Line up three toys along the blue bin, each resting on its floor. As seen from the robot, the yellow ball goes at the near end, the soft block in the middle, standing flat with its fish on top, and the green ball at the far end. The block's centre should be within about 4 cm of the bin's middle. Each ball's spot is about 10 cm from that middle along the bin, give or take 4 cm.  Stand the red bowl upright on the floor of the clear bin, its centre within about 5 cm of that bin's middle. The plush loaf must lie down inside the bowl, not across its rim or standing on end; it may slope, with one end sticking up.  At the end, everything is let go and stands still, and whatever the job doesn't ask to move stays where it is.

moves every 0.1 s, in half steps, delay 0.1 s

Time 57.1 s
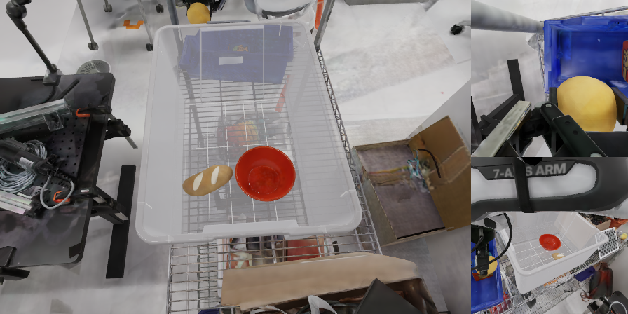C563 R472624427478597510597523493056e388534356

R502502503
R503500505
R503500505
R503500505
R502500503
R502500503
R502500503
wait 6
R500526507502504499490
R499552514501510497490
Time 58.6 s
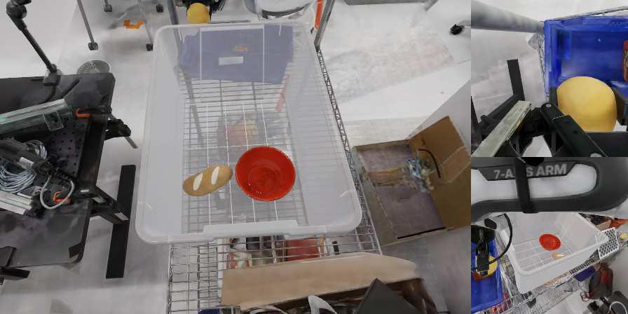C563 R472624428478597511597522493056e388535356

R495584519499516498490
R490608519496522498490
R489612518496522498490
R491608512494520497490
R493600504494518497490
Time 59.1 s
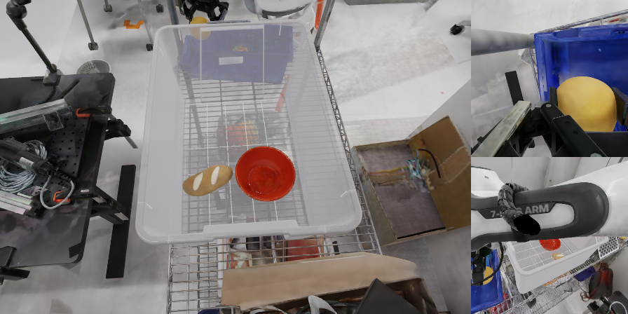C563 R471639432480597514596522484056e389539357

R496596500493516495490
R498594497493514495490
R497594495493512495490
R499588494493508495490
R500580493493506495490
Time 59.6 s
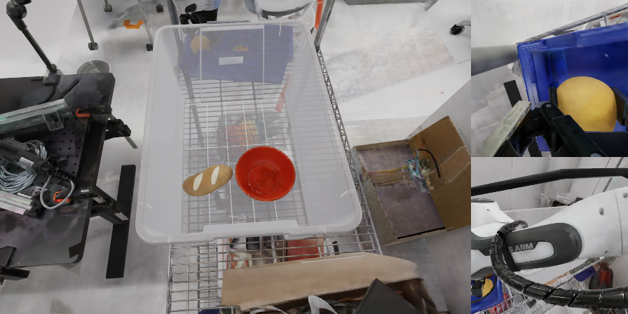C563 R470656434482597515594522475056e391546359

R502564492493504495490
R505550493494502497490
R508532493494500497490
R510518494495500496490
R510510494494500494490
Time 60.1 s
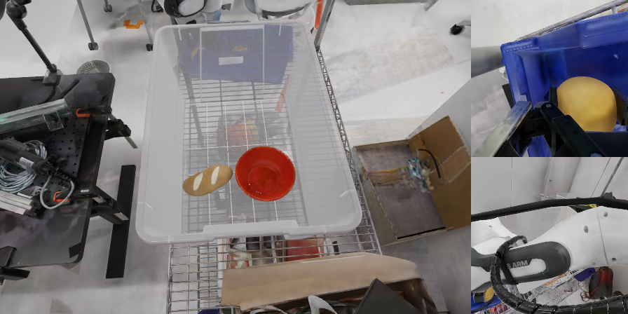C563 R469667433481597515594522474056e392551360

R510508494494500494490
R508508493493500495490
R508508493494500497490
R507506496495500496490
R505504497
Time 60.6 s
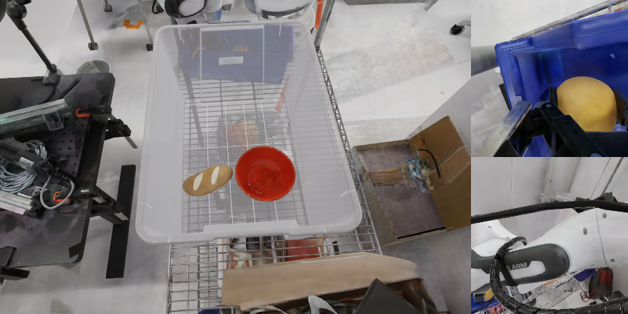C563 R470667433483598513594520474056e392551360

R503504498
hold
hold
hold
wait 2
R498500501500500500520
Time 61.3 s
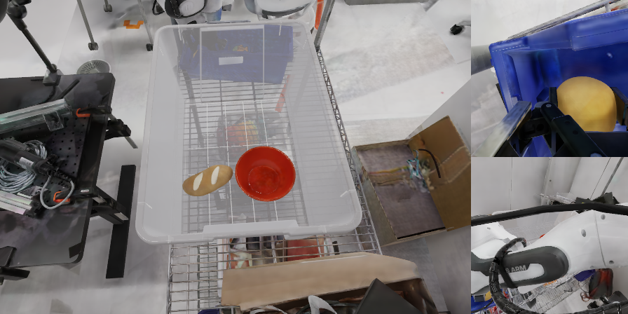C563 R470668433484598513595519473056e392552361

R498500501500500500520
R498500501500500500520
R498500501500500500512
hold
hold
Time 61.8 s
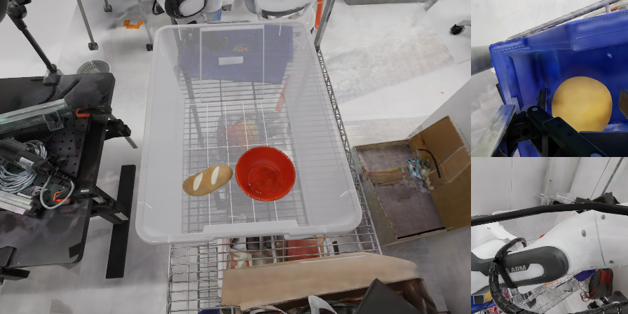C563 R470668433484598513595519473076e392551361

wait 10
R499480498
R499460498
R501436497
R500416496499498503500
R498392488499492503500
R493376479498488504500
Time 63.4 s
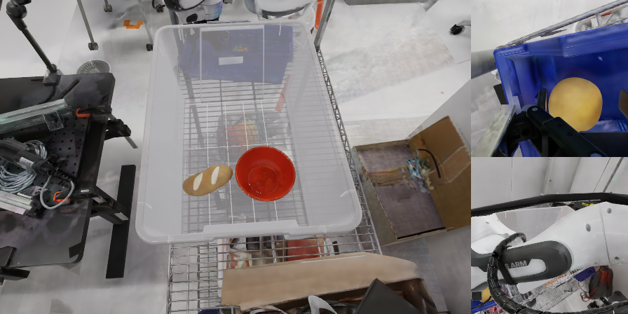C563 R473660434487598513595516474076e391547360

R497354467498476504469
R501338453498466504469
R507328440498452501473
R516324431497444499483
R523330420495434496493
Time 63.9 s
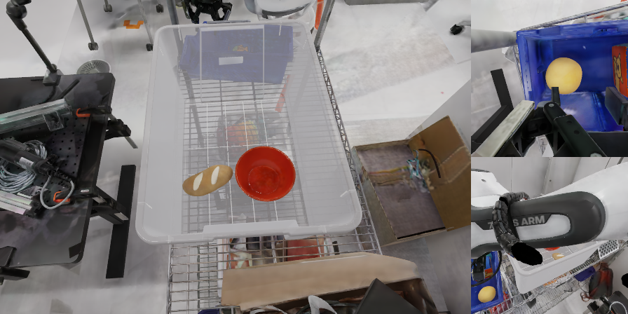C563 R477632428488599509599513491044e388536357

R528338412494426497500
R533360393493416495500
R540378380491408496500
R546418359490400499500
R548448343488394500500
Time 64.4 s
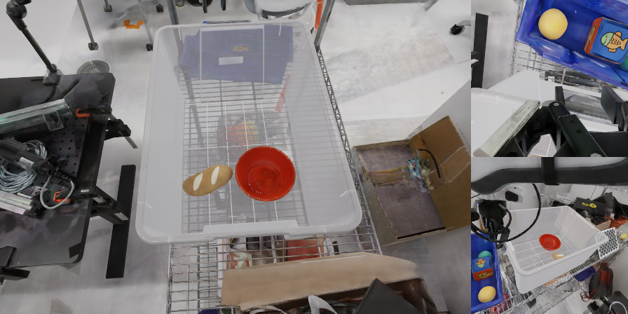C563 R487607409493600498592507539044e386529352

R550490338486390503500
R549518336485390506500
R543550346483392510500
R542574356482394513500
R542596372483400514500
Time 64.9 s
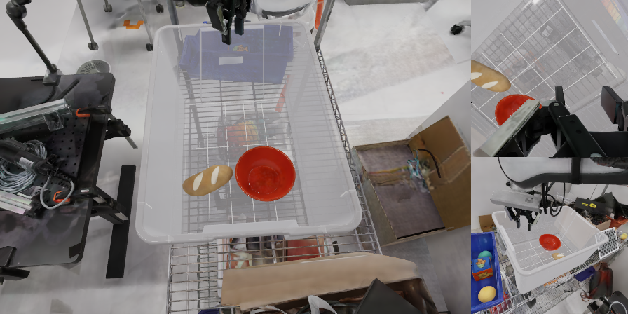C563 R499610378499599483549516586044e388531343

R544608380483404514500
R541610394485414513500
R540608401486422515500
R534598414487436514500
R531590425489444513500
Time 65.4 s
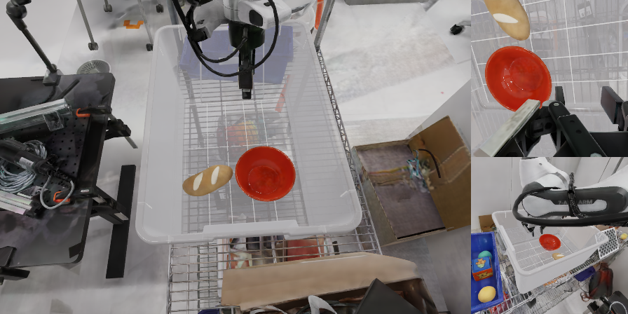C563 R506631357503596472500528596044e393539337

R530576439492456509500
R527568447495464507500
R525554458497474506500
R521544465499480505500
R518524476499486503500
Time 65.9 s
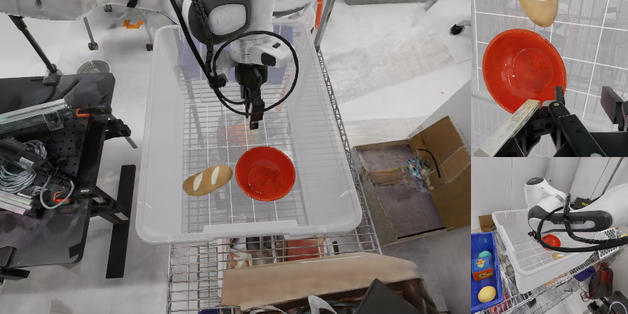C563 R509644349504595468482532593044e395547335

R514510485499488503500
R512500489499492503500
R510496490501492502500
R508494491501492502500
R507496492501494502500
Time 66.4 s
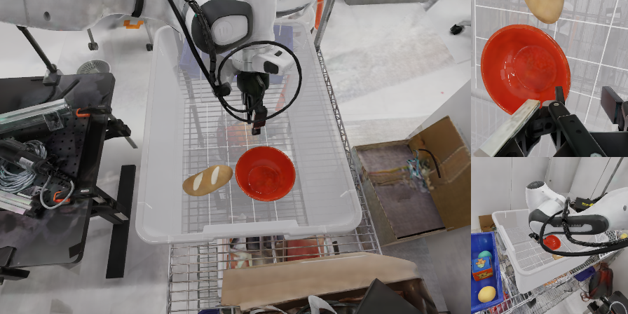C563 R510647347505595468479532592044e396549335

R505498493
R503500494
R500502496
hold
hold
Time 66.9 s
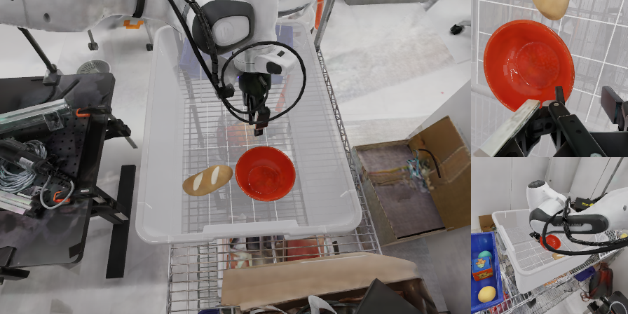C563 R511646346505595468476532592044e396550335

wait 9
R498520492499496503500
R497542483499490505500
R498568473497488506500
R504584467496490505500
R513584467497492502500
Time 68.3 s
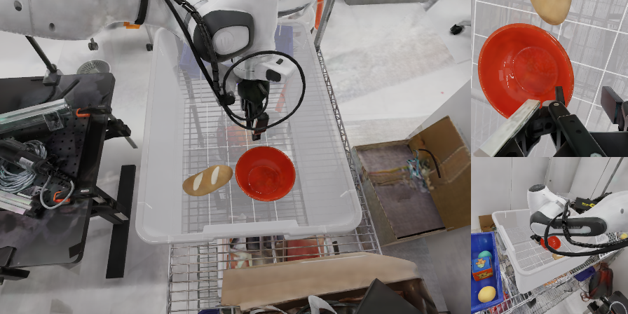C563 R510652345503595468473531591044e396553334

R522578469496494498500
R525562474497494495500
R525548479496496493500
R524528486494496494500
R522512490494496494500
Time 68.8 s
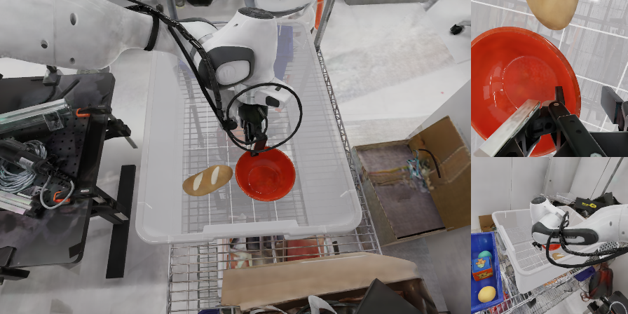C563 R510665341501595469471530591044e398561334

R519504494494496494460
R518500495494494494460
R516500496494494494460
R516502496494494494470
R511502496495496496480
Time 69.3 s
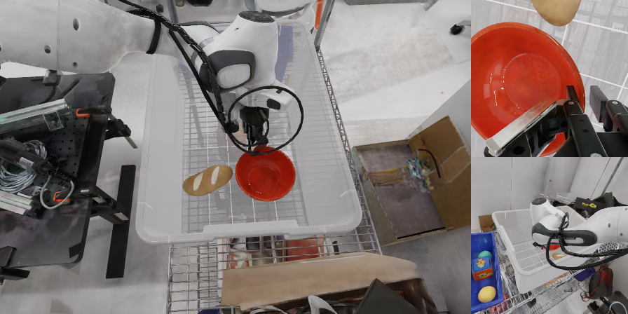C563 R511665340503595469471531591016e398563334

R508504498496498498490
R504504500
R502504499
R500504500
hold
